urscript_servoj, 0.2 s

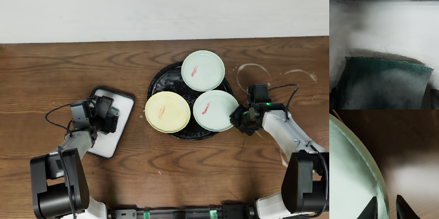R joints -1 99 58 -39 -9 46, 330 -232 47, 17 14 -97, -69 -69 -22, 18. L joints 11 102 43 3 21 26, 390 264 26, 59 -24 -77, -37 -93 1, 75. Camera 70 56 909, 35 -2 -94, -4 -100 1
servoj([-0.0234, 1.7204, 1.0178, -0.6886, -0.1531, 0.7950]) # right
rq_move(207) # right
servoj([0.1926, 1.7821, 0.7562, 0.0593, 0.3612, 0.4594]) # left
rq_move(55) # left

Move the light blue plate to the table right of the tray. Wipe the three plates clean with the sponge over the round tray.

servoj([-0.0224, 1.7178, 1.0182, -0.6902, -0.1515, 0.8045]) # right
rq_move(255) # right
servoj([0.1928, 1.7819, 0.7537, 0.0636, 0.3622, 0.4593]) # left
rq_move(167) # left
